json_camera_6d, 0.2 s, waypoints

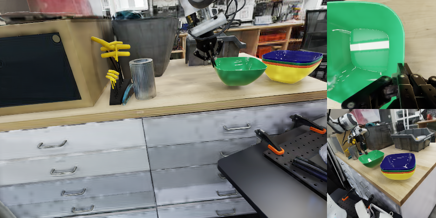R 216 -194 719, 43 80 41, -90 33 30, 3. Camera 300, -8 -88 -47
{"arm": {"position": [0.216, -0.194, 0.719], "rotation": [-0.099, 0.498, -0.861, -0.896, 0.332, 0.295], "gripper": 0.003}}

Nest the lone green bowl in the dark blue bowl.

{"arm": {"position": [0.243, -0.266, 0.677], "rotation": [-0.092, 0.477, -0.874, -0.897, 0.342, 0.281], "gripper": 0.000}}
